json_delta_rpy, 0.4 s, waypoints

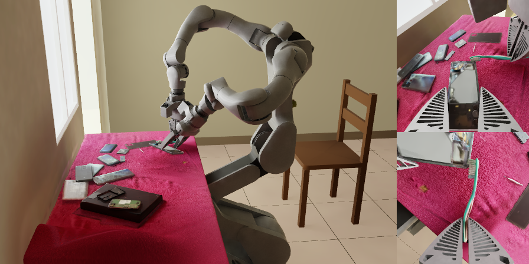R 438 -150 62, 3 -9 -100, 73 -68 8, 9. L 478 19 100, 56 -36 -75, -75 -61 -26, 70. Camera 541 1783 808, -10 -93 -34, -99 11 0

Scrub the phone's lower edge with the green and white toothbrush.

{"right": {"position": {"x": 2.2, "y": 0.3, "z": -0.2}, "rotation": {"roll": -0.4, "pitch": 0.4, "yaw": 0.0}, "grip": 0.00}, "left": {"position": {"x": 1.7, "y": 0.9, "z": 0.9}, "rotation": {"roll": 0.0, "pitch": -0.2, "yaw": 0.2}, "grip": 0.25}}
